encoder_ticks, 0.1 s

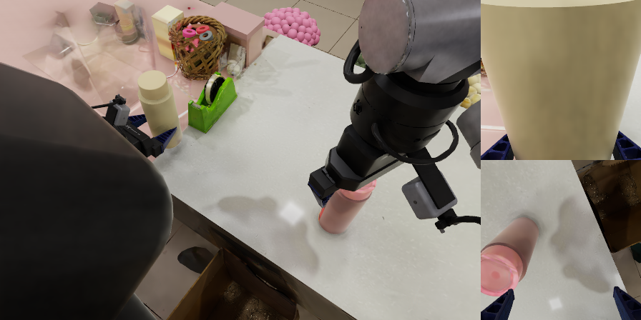R joints -116 -58 75 -84 -113 99 74, 390 -122 281, -2 -5 -100, -96 29 1, 82. L joints -21 86 -79 -135 -55 77 -37, 368 330 97, 98 7 -20, 7 -100 1, 72. Camera 110 -165 716, 41 38 -83, 68 -74 0
727,1391,2897,1097,759,3177,2885,82,1805,3029,1147,516,1419,2923,1630,72

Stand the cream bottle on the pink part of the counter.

723,1347,2912,1066,753,3171,2836,83,1795,3063,1164,557,1428,2895,1576,33
